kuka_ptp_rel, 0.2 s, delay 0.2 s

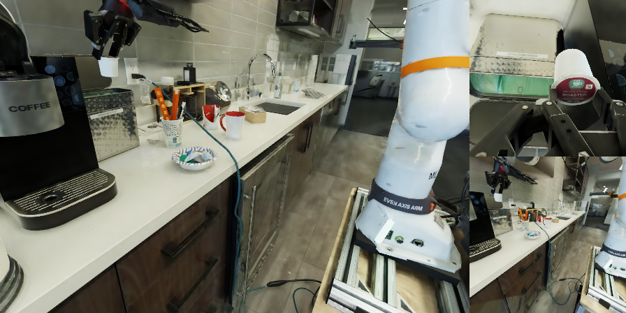R joints -1 10 27 -98 -21 141 24, 690 296 338, 55 12 -83, -21 98 0, 43. Camera 86 637 351, 48 -77 -41, -84 -55 5

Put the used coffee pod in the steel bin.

PTP_REL {A1 0.69, A2 4.47, A3 -2.15, A4 4.37, A5 -1.90, A6 1.18, A7 0.87}
GRIP(2.7)
